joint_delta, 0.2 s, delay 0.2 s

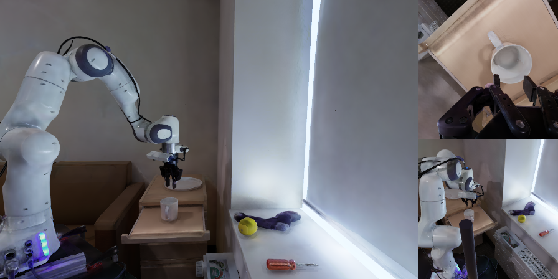R joints 7 22 -8 -122 6 144 -8, 572 -8 165, 0 2 -100, -3 100 2, 42. Camera -197 -842 527, 79 61 -12, 61 -79 0

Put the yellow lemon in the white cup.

R453500486497492502427505
